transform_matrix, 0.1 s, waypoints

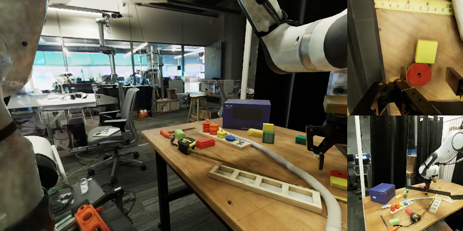R 580 -269 26, -1 1 -100, -30 95 1, 56. Camera 63 -302 246, 62 75 -22, 76 -65 -3
matrix: -0.954 -0.299 -0.014 0.580 -0.299 0.954 0.008 -0.269 0.011 0.012 -1.000 0.026; gripper: 0.056

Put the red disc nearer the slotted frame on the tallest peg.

matrix: -0.951 -0.309 -0.002 0.588 -0.309 0.951 -0.001 -0.274 0.002 0.000 -1.000 0.015; gripper: 0.057
